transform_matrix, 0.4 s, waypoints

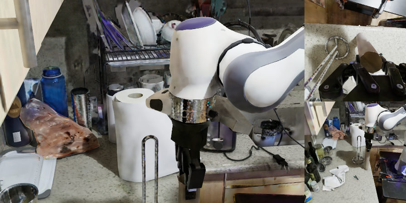R 358 33 257, 0 1 -100, -23 97 0, 47. Camera 396 683 744, 5 -91 -41, -100 -5 0
matrix: -0.974 -0.228 0.001 0.358 -0.228 0.974 0.005 0.033 -0.002 0.005 -1.000 0.257; gripper: 0.047

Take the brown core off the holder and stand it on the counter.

matrix: -0.974 -0.225 -0.002 0.362 -0.225 0.974 0.003 0.031 0.002 0.003 -1.000 0.257; gripper: 0.007
